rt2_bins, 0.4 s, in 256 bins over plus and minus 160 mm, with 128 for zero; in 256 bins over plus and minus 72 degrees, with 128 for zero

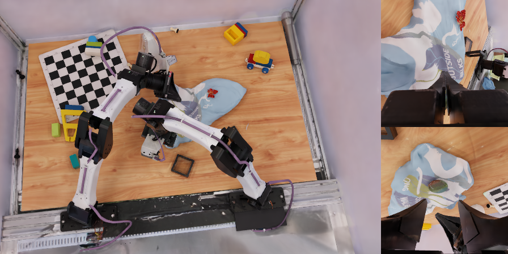R 297 0 101, 6 5 -100, 41 91 7, 59. L 402 -59 87, -5 -82 -57, -47 -48 74, 0. Camera -99 -48 1274, 30 -3 -95, -11 -99 0

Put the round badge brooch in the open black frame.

0 128 128 128 128 128 128 81 126 130 108 129 128 128 255
